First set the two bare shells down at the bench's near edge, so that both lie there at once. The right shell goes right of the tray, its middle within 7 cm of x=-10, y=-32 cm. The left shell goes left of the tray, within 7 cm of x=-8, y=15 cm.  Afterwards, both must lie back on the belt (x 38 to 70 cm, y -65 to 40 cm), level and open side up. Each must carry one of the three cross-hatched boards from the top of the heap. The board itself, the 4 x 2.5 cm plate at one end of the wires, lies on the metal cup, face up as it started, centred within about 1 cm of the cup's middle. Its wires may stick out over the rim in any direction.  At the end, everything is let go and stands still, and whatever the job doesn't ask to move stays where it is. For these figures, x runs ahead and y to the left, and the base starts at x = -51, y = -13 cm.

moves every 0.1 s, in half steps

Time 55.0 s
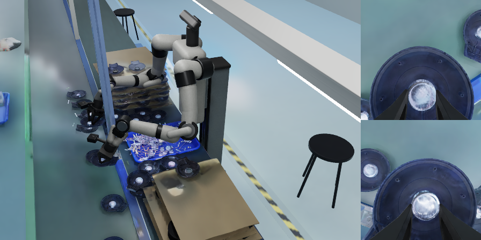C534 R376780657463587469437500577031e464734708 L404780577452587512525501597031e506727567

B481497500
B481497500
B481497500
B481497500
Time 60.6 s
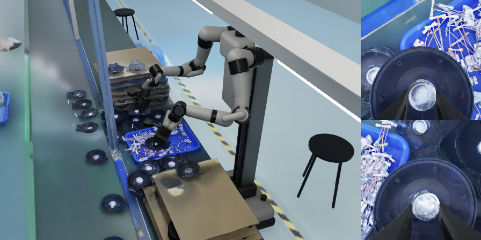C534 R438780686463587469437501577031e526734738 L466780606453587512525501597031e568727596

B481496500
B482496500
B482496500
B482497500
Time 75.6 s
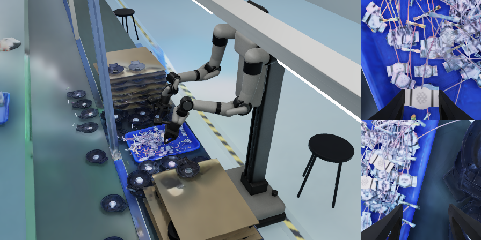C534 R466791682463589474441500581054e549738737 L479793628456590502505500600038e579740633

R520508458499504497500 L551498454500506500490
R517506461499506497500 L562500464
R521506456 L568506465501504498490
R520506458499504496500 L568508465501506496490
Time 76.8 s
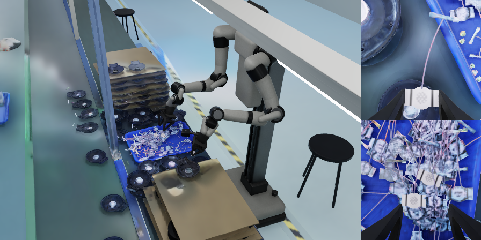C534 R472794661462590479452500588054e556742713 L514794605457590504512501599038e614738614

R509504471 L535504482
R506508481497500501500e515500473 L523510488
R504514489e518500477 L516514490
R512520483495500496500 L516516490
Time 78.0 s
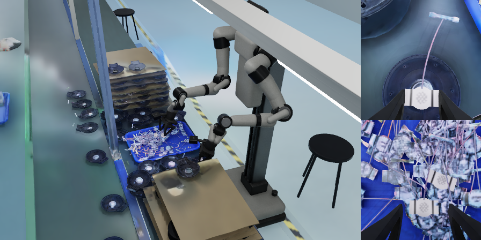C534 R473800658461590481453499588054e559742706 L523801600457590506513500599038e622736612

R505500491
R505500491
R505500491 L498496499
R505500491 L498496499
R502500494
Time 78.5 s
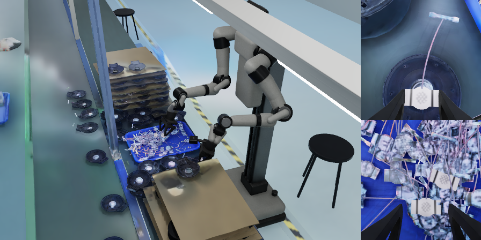C534 R474800658462590480453500588054e560742706 L523801600457590506513500599038e622736612

R501498496
hold
hold
R502508501 L501510498500502500490
R503518503 L500522500
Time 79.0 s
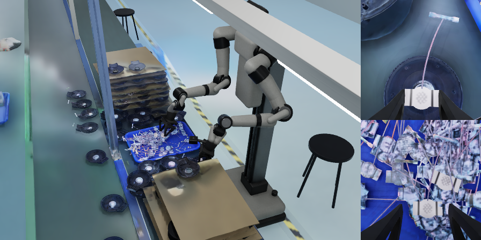C534 R473800657461590478452500588054e560742706 L522802600456590506513500599038e622736612

R503520505500502500500 L502524501
R504520508 L498518506
R502512507 L497510501499502502490
R499506504 L496506501
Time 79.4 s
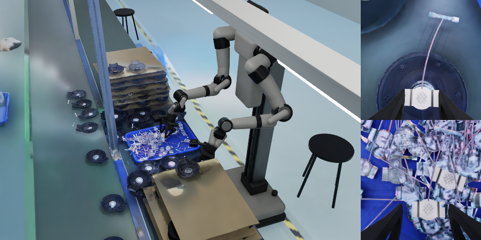C534 R474803657462590478453501588054e560742706 L523806600457590507514499599038e622736613

R499506504 L497504501
R500508506 L500506500
R502506507502502501460 L497504501500500500514
R501506509503502499460e506500494 L497502501500500500513
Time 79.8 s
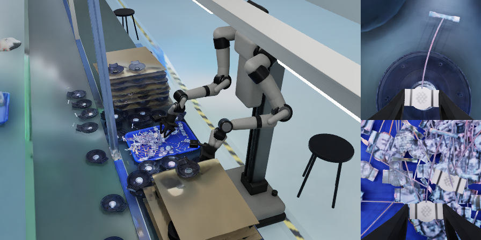C534 R473804657461589478453501588039e560742706 L523807600457590507514499599043e622736613

R504506508503502499460 L497500503500502500512
R504506508501500498463 L497500503
R504506508503500499463
R502504507503500499463 L497498501
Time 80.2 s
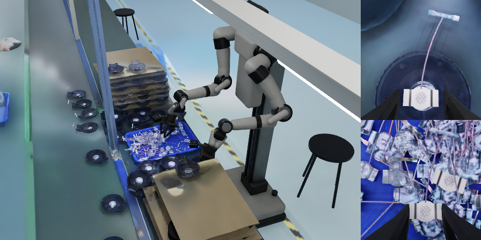C534 R473804657461589478453501588038e561742705 L523807600457590507514499599050e622736613

R502504507 L497496501
R501492504 L497488501
R501480504 L497478503
R501460503 L497460501
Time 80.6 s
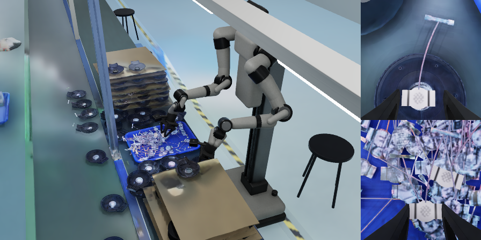C534 R474802659462590479454501589038e561743705 L523805601457590507515500599050e622736612

R496442499 L501450498
R496456492 L503468497
R496480492 L506492502
R499492496 L507502504
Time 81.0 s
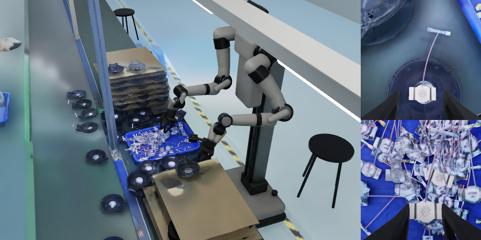C534 R474797659461590479454501589038e561743705 L522799600456589506515501599050e622735611

R499492496 L507502504
R499492496 L507502504
R499492496 L506502502
R499494497
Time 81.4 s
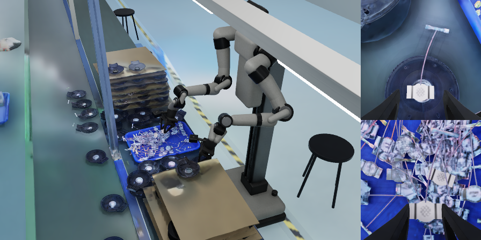C534 R474797658462590479454501589038e561743705 L522799600456590507515500599050e622735611

R499494497
R498496499
R498494499
R498496499
R498496499
R498496499
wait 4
R507496517498496499490 L506500500
R514494534498492499490 L511502497
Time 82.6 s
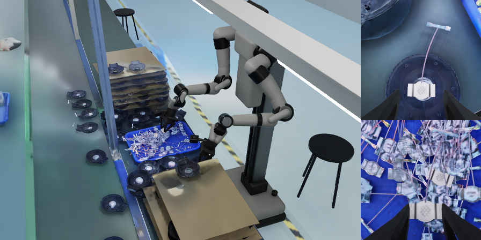C534 R474795660461589477452501588038e561743708 L524800600457590506514500599050e623735611

R523496558502488501490 L513502500499500497500
R536502564501484498490 L510500501
R534506557501486496490 L506496500
R530506562503486497490 L511500497498500499507
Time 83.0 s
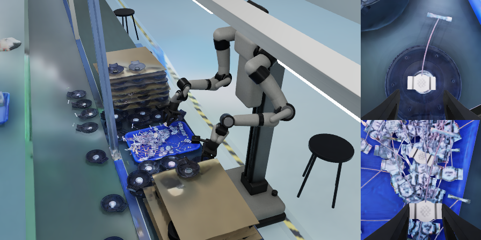C534 R478793671463589474443501582038e564746723 L526800599458591506514500599051e625735611

R532500563501482498490 L513500498499502497507
R528500564503484499490 L513500500
R525508565503478497490 L520500498499500497505
R517508569501472498490 L526502498499500496505
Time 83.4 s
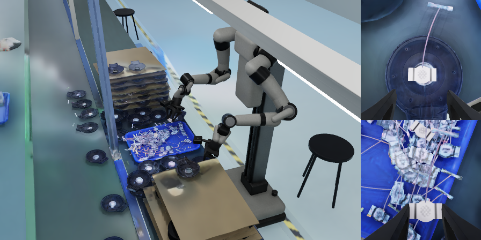C534 R484793681469589468431502572038e564744740 L529800599460591505515501599059e627734611

R505506582502470501490 L532504498499502496507
R504504577502470501490 L530504499499502496505
R514504572502480501490 L527504500499502496506e516484490
R519506569502490501490 L521502501e512484489
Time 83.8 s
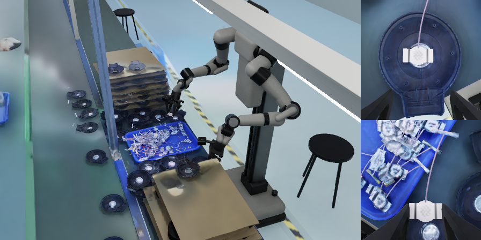C534 R485792696473589464420500559038e564738759 L536802599464593507516499599066e630732610

R528510556499494497490e524474554 L515500492496500499500
R522510537e515478539 L508498496
R509514530 L506498500
R505516523 L508498496498500499500
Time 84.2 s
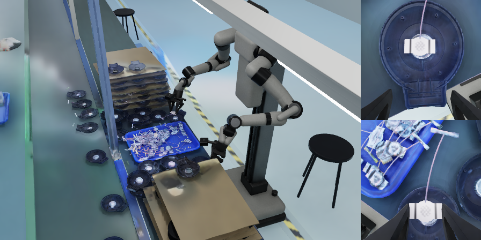C534 R489795703476589462418502557038e568735766 L538802598465593506515500599067e632731610

R507520523 L508500496
R506516521 L505498497
R503512518 L504498499
R503514516 L503498503500502500500e501490490
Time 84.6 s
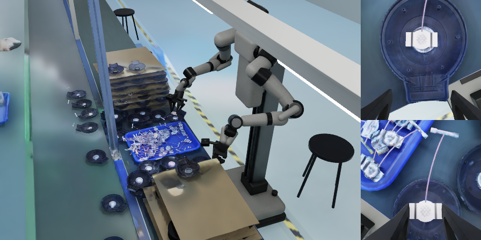C534 R490797705475589462418501557038e570735767 L540803598466594506515499599067e633730610

R503514516 L502498501e500488487
R503514516 L500496494
R503512516 L499496496
R501506511e499492508 L499498496
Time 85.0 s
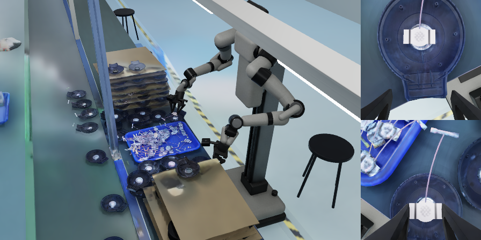C534 R491799707476589462418502557038e572735768 L541803598466594507516499599067e634729608

R499504508e496492507
R496500507 L496496499
R492498504 L496496499
R495498503 L497496497
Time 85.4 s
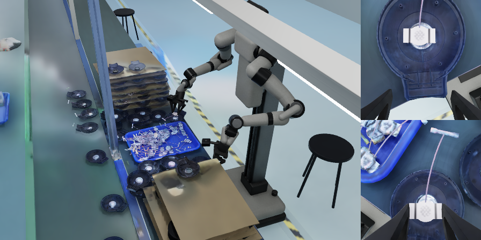C534 R491800708476590463418502557038e571734769 L541803598466594506516499599067e634729608

R492498504 L496496499
R497498503
hold
hold
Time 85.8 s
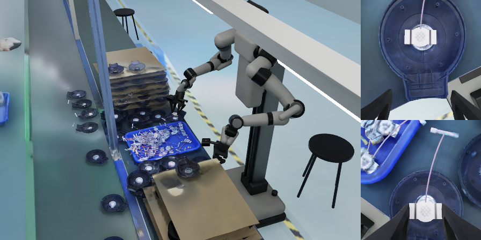C534 R491800708475589462418502558038e571734769 L541802598465594506516500599067e634729608

hold
R499510502502498501490
R497522501
R497524503
R501518498
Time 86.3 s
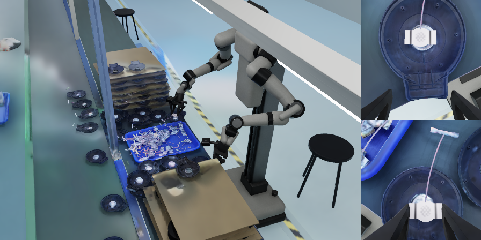C534 R490804709476590464418501557038e571734768 L541802598465594506516500599067e634729608

R499508496
R499506496
R498504493
R499506496
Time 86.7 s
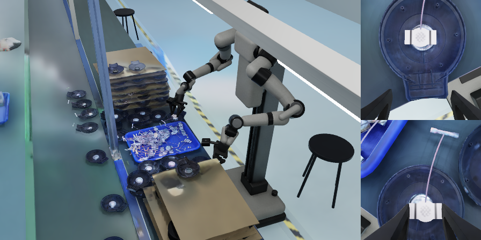C534 R490805710475590464418501557038e571734768 L541802598465594506516500599067e634729608

R500506494
R500506494
R500502494500500500514
R498498493500500500513
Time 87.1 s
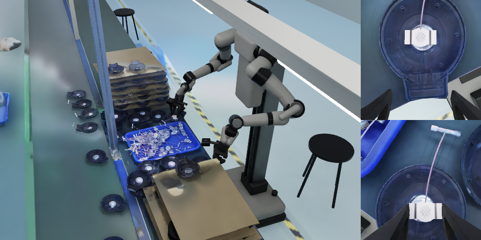C534 R490806709475590464418501557042e571734768 L541802598465594506516500599067e634729608

R497498495502500501512
R502500494
R501500496
hold
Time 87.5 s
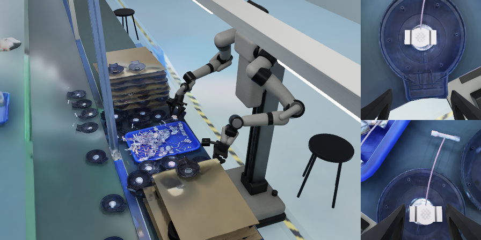C534 R490806709475590464418500557049e571734767 L541802598465594506516500599067e634729608

hold
R504482501
R507462504
R523456518501502498508
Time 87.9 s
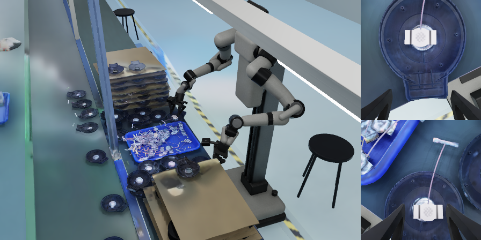C534 R490801708474590464418499558050e571734768 L541802598465594506516500599067e634729608

R537472542506504494509
R543492535507502492505e518480529
R539504523504502493513
R526506530506504496512
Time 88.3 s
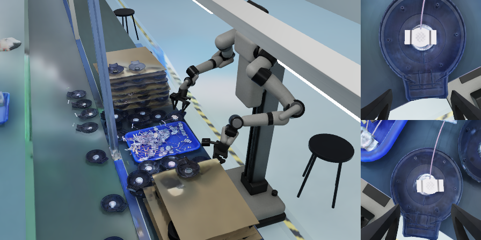C534 R496799714476592468420500560063e575732773 L541802598465594506516500599067e634729608

R525510527506504496507
R523508520504504495500
R518504516
R514502515503502499500e502488513
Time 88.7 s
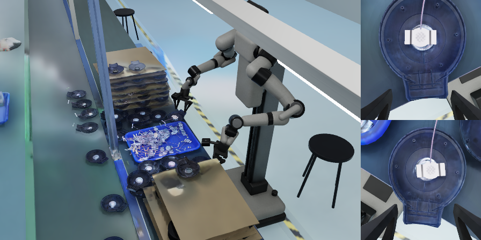C534 R500801718478593471421501562066e578731774 L541802598465594506516500599067e634729608

R515504513e499486515
R513504513503500497500
R511502512
R510500509503500499500
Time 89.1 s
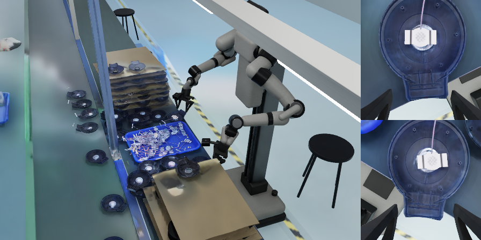C534 R502802720479594472422501562066e578730775 L541802598465594506516500599067e634729608

R508500507
R505498504
R503498503
R503498503
R503498503
R503498503
hold
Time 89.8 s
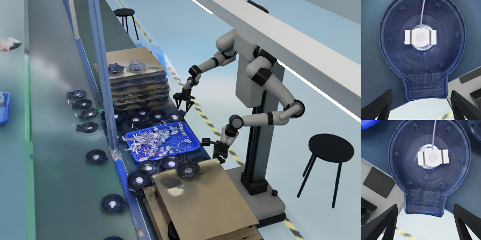C534 R503802721479594473422501562066e578729776 L541802598465594506516500599067e634729608

hold
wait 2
R500510500 L499510502499498497500
R500522500500498500500 L498520506
R497524501 L498520506501496498500
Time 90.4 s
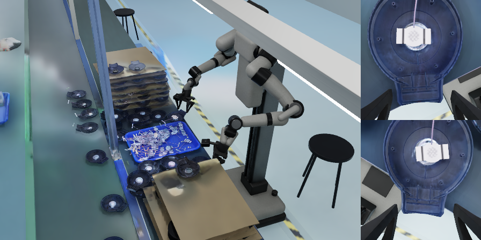C534 R503805722480594473422501562066e578729776 L541805600467594506515499599067e633730609

R497516495 L497512495
R491508495 L495508496498496499500
R493506496499496504500 L498510499
R495508496e490492505 L498508499
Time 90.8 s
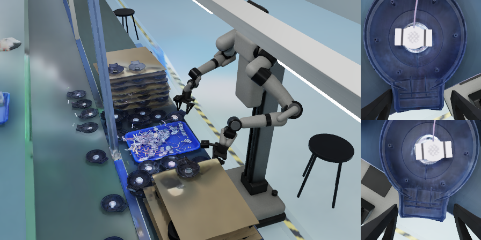C534 R503807722479594473421500562066e578729776 L541807600466594505513499599067e632731610

R497508495 L501508496
R499506496498498499460 L499504496498498499460
R496498494497498501460 L497500495498498499460
R496498494497498501460 L499500496498500499460
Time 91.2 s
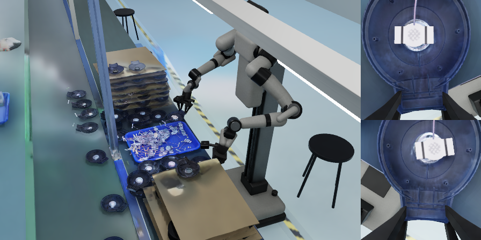C534 R503808722479594473421500561041e577729776 L540808600466594505513499599042e632732610

R497498495498498499460 L499500496498500499460
R497498495500498500460 L501500496498500499460
R499498496500500500460 L501500498500500500460
R499478497 L501480498
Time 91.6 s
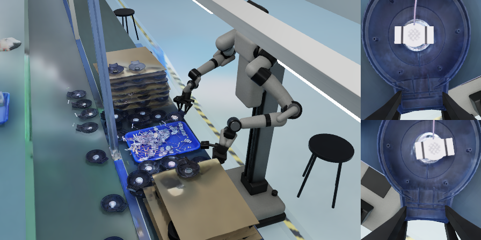C534 R503808721479594473421500561041e577729776 L540808600467594505513500599042e632732610

R496458499 L501458498
R480434489 L494424500
R467426485500502500490 L493408508503500499490
R449438471498504499490 L478416510502498501490e483484475
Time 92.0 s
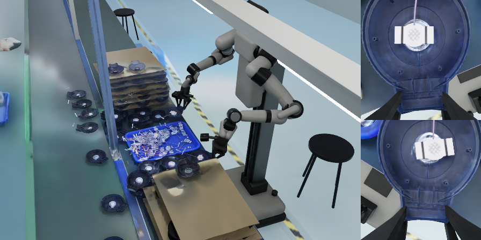C534 R501798719480594473421501561041e574728777 L540795598467594502511502599042e633730609

R433452467e433496480 L465434512e464490474
R437466460497504501490e432496476 L454434500500498500490
R437468467499508502490 L439454499502496501490
R433466466501508503490 L425472498
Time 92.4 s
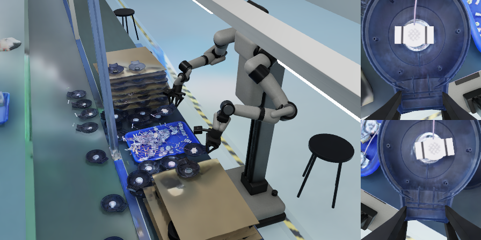C534 R487790713479594473423501564041e561727772 L530784599467594503509500600042e622730604

R435466460499508502490 L423484492501496503490e426494482
R456476475499504504490 L451484490
R455480477501506504490 L447484495499498504490
R451486469502510501490 L437492500502498501490
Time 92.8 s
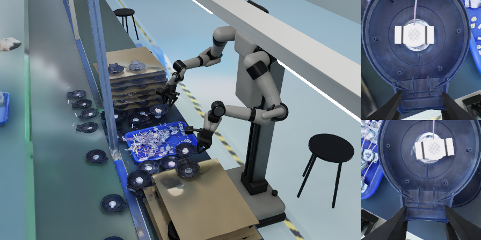C534 R478788708478594474426501568041e553728765 L519784598468595503507500600042e611729602

R438478457499510502490e443496448 L422488495501496503490
R453476470499506504490e459488472 L445482488
R457480471499506502490 L448486491e454478487
R453486464500508500490 L440496497500498500490e440472489
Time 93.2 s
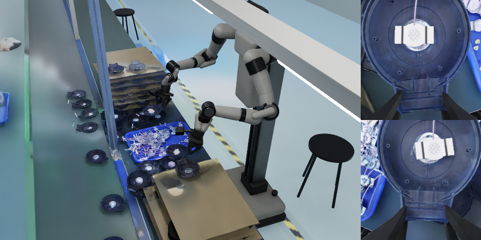C534 R469785702477594476430501572041e544727758 L508784596468595501505501600042e600727601

R446482453499508502490 L426486495501496503490
R456476467501506504490 L439478493500496506490
R466482474501504503490 L452484499
R473492481502506501490 L463496503
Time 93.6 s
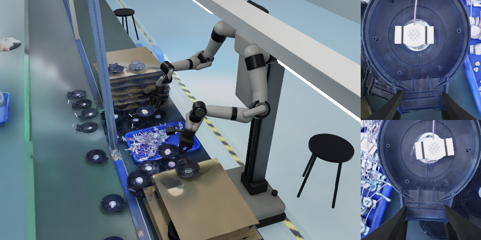C534 R461783696475594476434501575041e538726750 L498782595467594500503501600042e590724601

R473492479 L466496501
R475486479500504500490e475480481 L462488500501498503490e468476494
R478486484e477478488 L468490500e473476493
R482488486 L476492503
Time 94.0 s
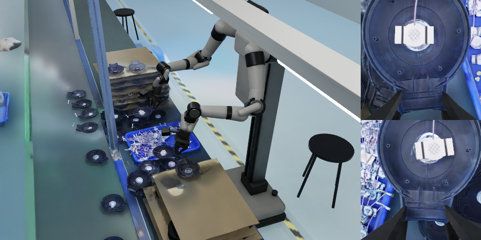C534 R457782694475594478436501577041e534724746 L492782594467595499501501600042e584721601

R484490484499502504490 L478492503
R487494483 L482494505
R486492485 L482494505
R482490490 L480494502
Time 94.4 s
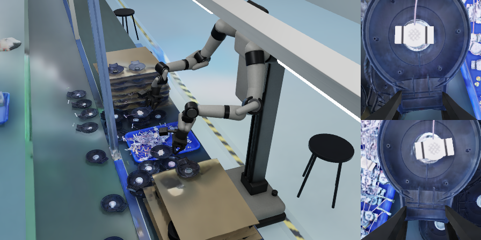C534 R455782692475594477437501577041e533723744 L489781594467595499501501600042e581719601

R487490489e485484493 L486494504
R495494490e490488497 L492494506
R498494493 L494496504
R497496503 L496498505
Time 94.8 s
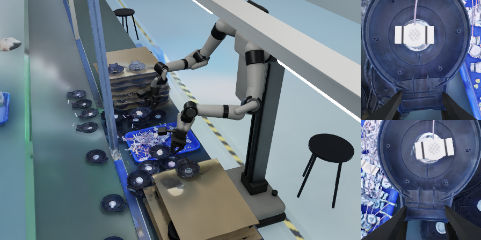C534 R454781690474594476436502577041e531722743 L488781594467594499501501600042e580719602

R497496503 L497498503
R497496501 L496496505
L497496503
hold
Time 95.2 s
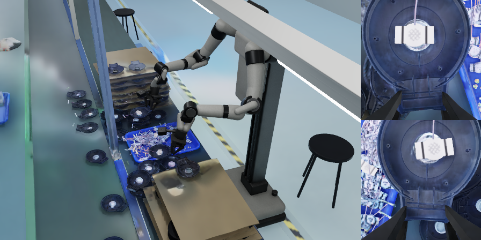C534 R454781691474594477436501577041e531722743 L488781594467594500502501600042e580719601

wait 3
B505499500
B510499500
B515499500
B518499500
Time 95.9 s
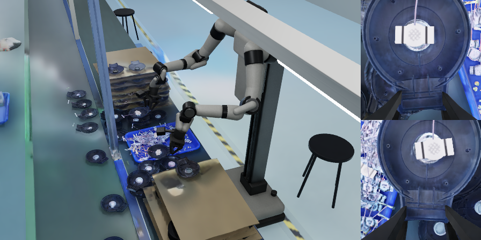C534 R452781690474594477436501577041e529722742 L486781594467594500502500600042e578719601

B519499500
B519499500
B519499500
B519499500
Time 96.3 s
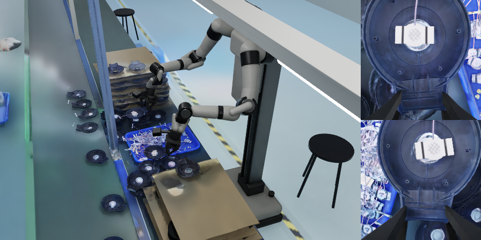C534 R447781688474594477436501577041e525722741 L481781592467594500502500600042e574719599

B519499500
B519499500
B519499500
B518499500
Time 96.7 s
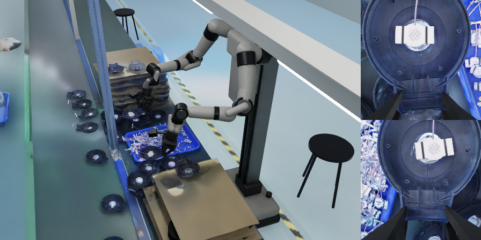C534 R442781687474594477436501577041e520722739 L477781591467594500502500600042e569719598

B518499500
B518499500
B519499500
B519499500
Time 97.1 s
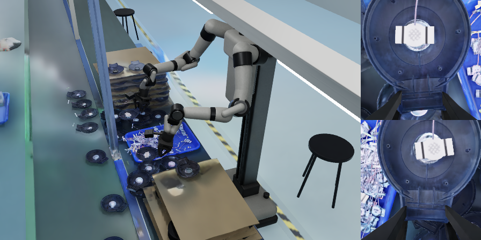C534 R438781685474594477436501577041e516722738 L472781589467594500502500600042e564719596

B519499500
B519499500
B519499500
B519499500
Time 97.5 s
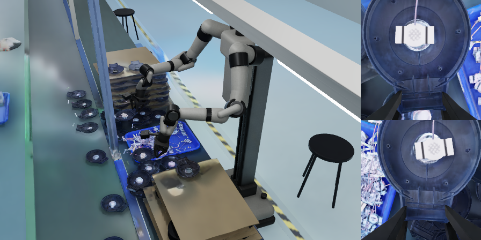C534 R433781684474594477436501577041e511722736 L467781588467594500502500600042e560719595

B519499500
B519499500
B519499500
B519499500
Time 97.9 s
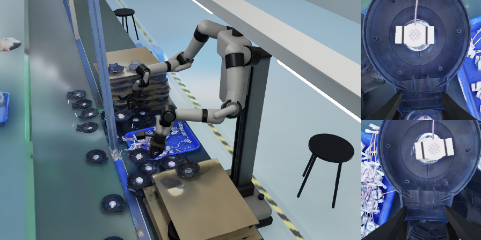C534 R429781682474594477436501577041e506722735 L463781586467594500502500600042e555719593

B519499500
B519499500
B519499501
B519499500
